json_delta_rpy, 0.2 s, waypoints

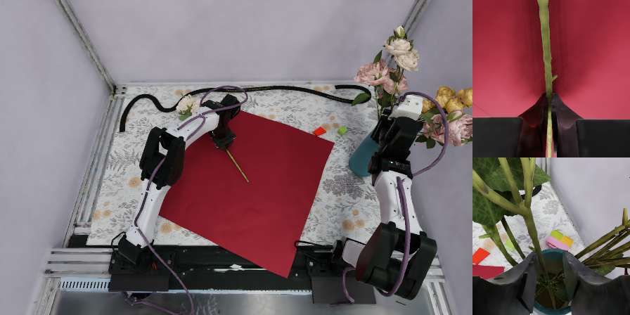R 371 -451 237, 89 -38 -24, -37 -92 7, 25. L 428 64 17, 25 9 -96, 54 -84 7, 4. Camera -152 -15 950, 49 3 -87, 2 -100 -3

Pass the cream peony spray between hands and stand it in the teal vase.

{"right": {"position": {"x": -40.1, "y": 16.1, "z": 9.7}, "rotation": {"roll": -0.6, "pitch": -0.9, "yaw": 0.2}, "grip": 0.30}, "left": {"position": {"x": -1.8, "y": -13.0, "z": 32.7}, "rotation": {"roll": -3.2, "pitch": -1.7, "yaw": -2.7}, "grip": 0.00}}
